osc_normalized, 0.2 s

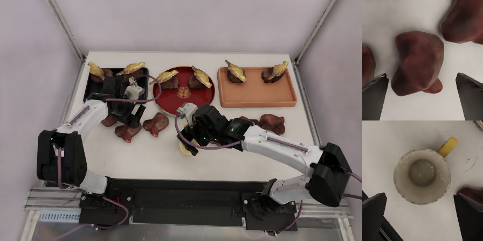R 204 -19 143, 40 54 -74, 81 -59 0, 87. L 311 249 88, 39 -25 -89, -52 -85 1, 85. Camera -179 12 939, 50 2 -87, 3 -100 -1

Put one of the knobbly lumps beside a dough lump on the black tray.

[0.042, 0.043, -0.123, 0.000, 0.000, 0.000, -1.00, 0.020, 0.013, -0.127, 0.003, -0.021, 0.012, -1.00]
